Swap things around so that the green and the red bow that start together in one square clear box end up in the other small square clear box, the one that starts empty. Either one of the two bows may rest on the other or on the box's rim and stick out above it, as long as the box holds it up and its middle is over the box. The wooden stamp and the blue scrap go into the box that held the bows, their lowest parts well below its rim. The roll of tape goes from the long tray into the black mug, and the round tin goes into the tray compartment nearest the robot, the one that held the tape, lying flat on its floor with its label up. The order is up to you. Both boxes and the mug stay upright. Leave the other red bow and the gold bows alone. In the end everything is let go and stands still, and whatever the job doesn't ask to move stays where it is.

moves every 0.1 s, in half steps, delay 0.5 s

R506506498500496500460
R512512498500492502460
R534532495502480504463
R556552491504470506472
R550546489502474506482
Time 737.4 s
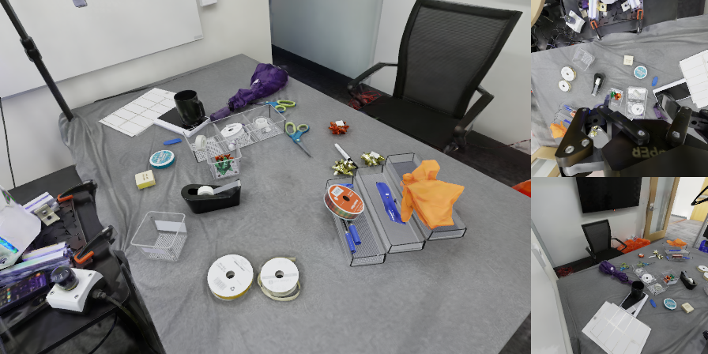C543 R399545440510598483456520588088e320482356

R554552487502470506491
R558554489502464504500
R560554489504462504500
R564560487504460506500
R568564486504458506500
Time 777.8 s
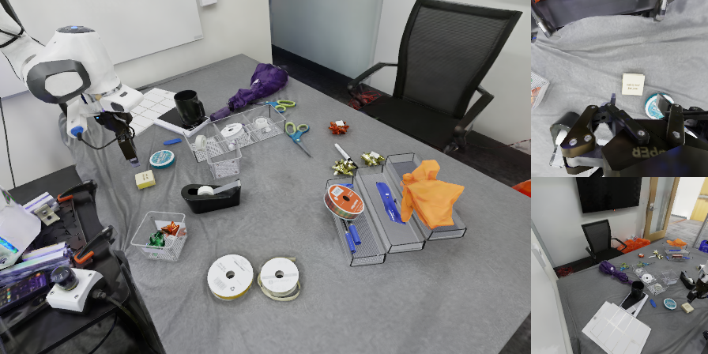C543 R400637421500600500459500591071e349481375

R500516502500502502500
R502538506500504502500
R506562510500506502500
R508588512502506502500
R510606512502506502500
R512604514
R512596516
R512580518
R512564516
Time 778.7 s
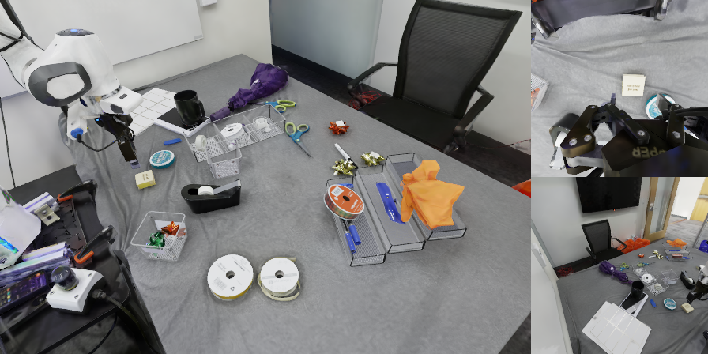C543 R400641421502600499460501592071e354482377

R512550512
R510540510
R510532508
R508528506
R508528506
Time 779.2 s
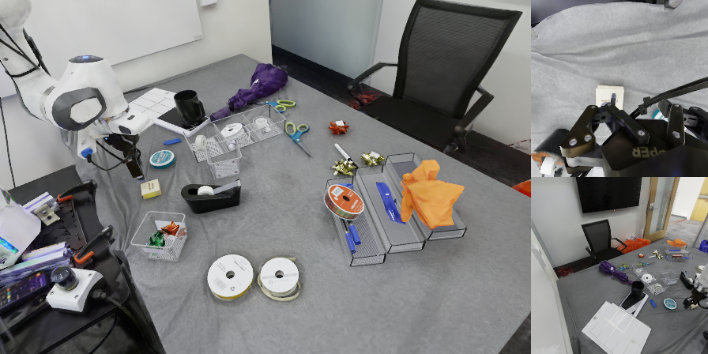C543 R400653421501600500462500592071e368488386

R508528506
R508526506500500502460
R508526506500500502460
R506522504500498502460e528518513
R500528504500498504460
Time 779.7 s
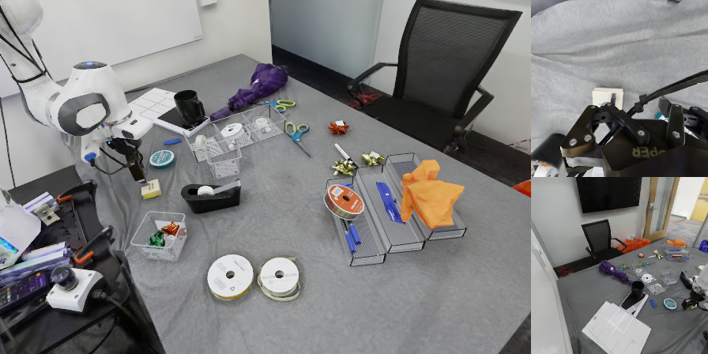C543 R400656422501600500462500592072e370490389

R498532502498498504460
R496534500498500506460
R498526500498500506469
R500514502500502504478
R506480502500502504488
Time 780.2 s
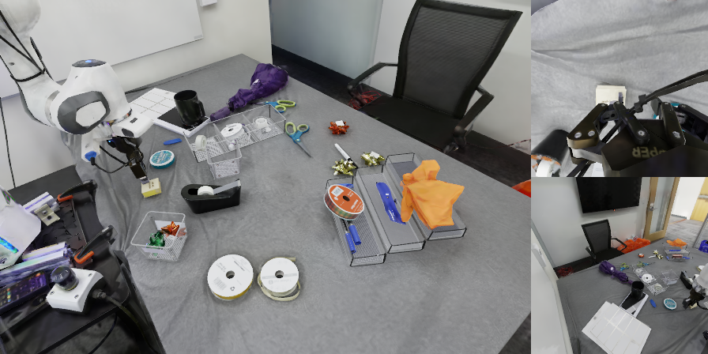C543 R401654422502600501462500592045e370490388

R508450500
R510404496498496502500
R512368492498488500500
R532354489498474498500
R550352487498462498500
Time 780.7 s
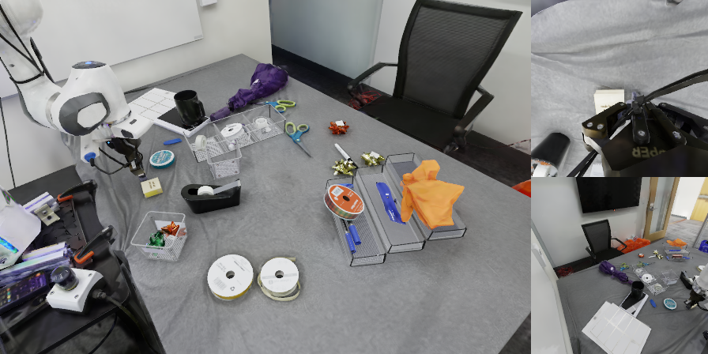C543 R399656422501600500461500592001e369489388

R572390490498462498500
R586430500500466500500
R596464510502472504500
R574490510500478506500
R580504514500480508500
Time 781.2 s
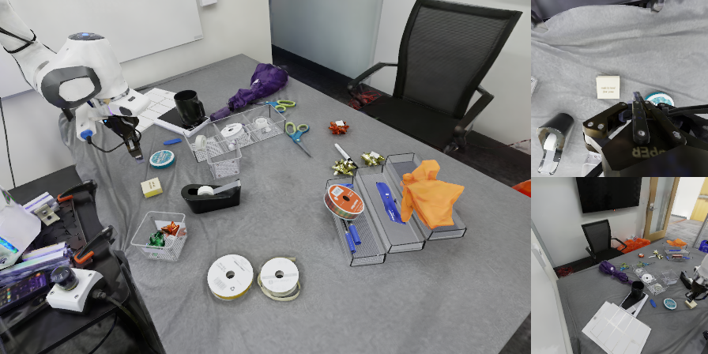C543 R402639425499600500456499590000e356482378

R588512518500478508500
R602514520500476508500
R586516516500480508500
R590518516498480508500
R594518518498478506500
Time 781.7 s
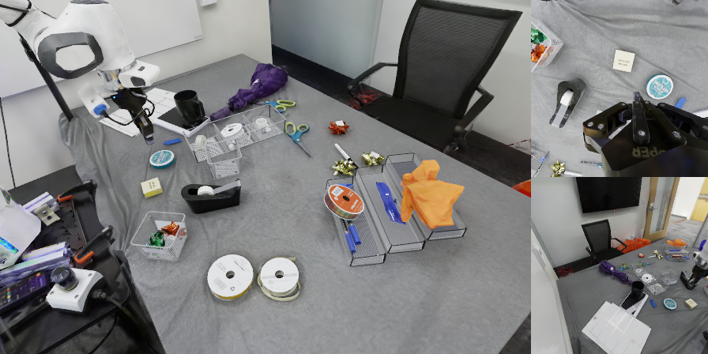C543 R416625424503600500442502581000e346480373

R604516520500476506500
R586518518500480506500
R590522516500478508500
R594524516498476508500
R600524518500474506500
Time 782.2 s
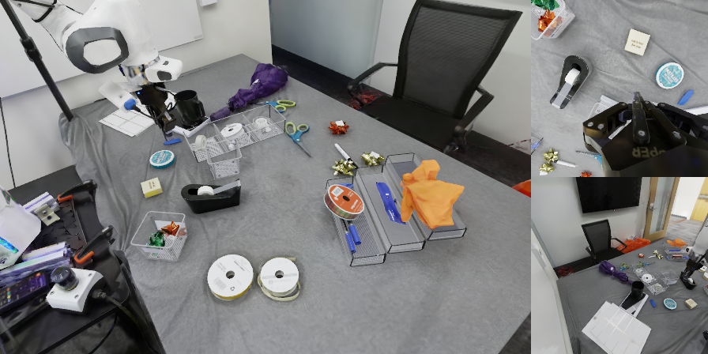C543 R431624427503600500433502574000e357482375

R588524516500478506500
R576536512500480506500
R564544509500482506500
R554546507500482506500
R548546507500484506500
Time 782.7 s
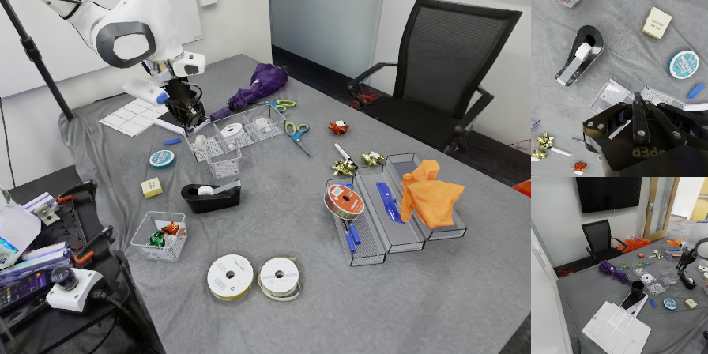C543 R443624429503600500425502567000e366485377

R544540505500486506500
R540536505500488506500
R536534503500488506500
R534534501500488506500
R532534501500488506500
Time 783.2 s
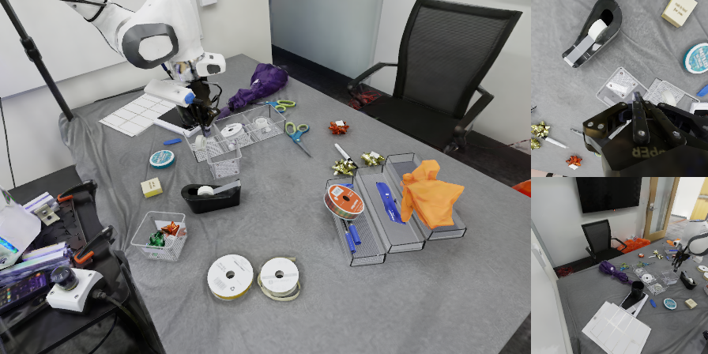C543 R454626431503600500420502559000e374489379

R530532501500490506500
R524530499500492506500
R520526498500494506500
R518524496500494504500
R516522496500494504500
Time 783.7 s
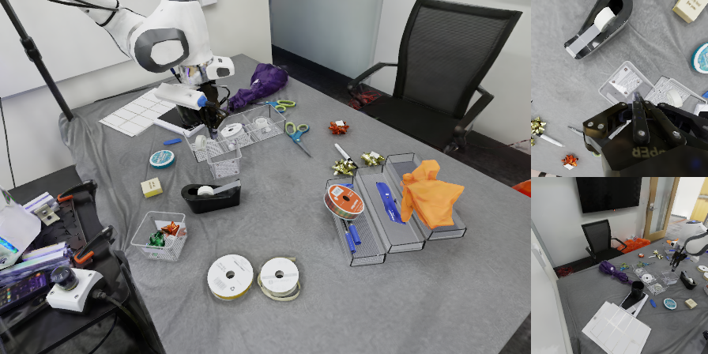C543 R458629433502600500417502555000e379492380

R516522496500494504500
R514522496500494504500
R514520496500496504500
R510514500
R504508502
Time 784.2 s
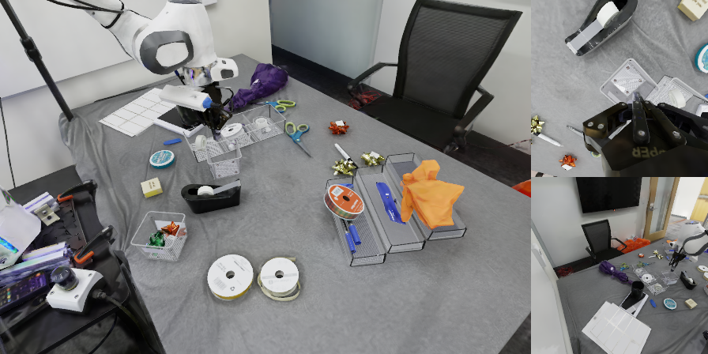C543 R459630433502600500416502554000e381493380

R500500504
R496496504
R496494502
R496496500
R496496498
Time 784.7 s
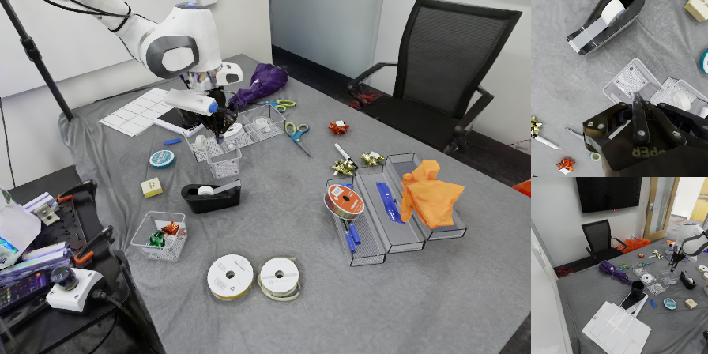C543 R461633432500600500415500552000e384495381

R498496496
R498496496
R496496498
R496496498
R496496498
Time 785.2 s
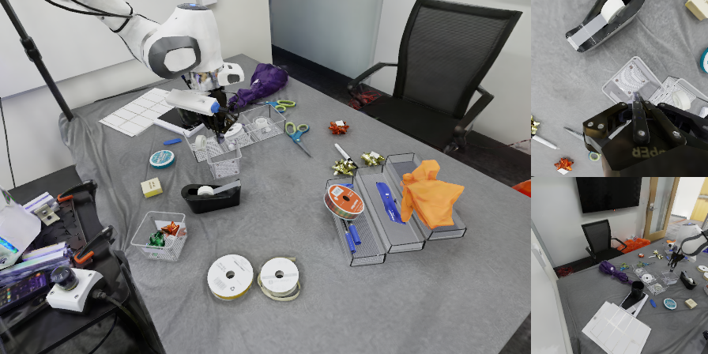C543 R462633433500600500415500552000e385495381

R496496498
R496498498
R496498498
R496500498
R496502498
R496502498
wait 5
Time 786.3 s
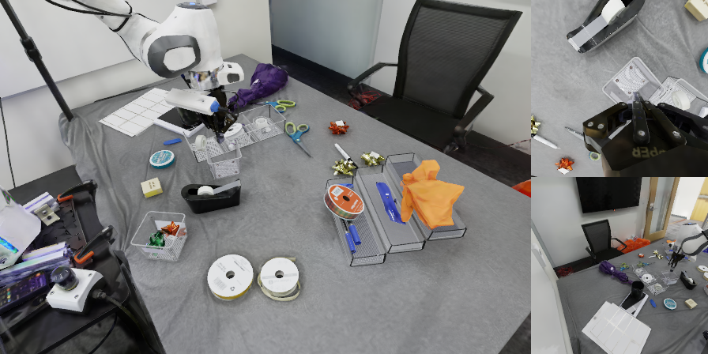C543 R461633433500600500415500552000e384495381

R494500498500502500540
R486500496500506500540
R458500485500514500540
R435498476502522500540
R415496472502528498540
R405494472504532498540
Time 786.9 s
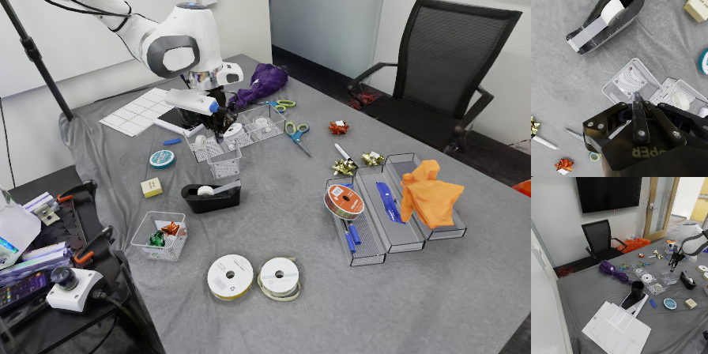C543 R461633432500600500415500552001e384495380

R401490472504532498534
R422490482504526498525
R424490482504526496516
R422492484504528496507
R412494480506532496500
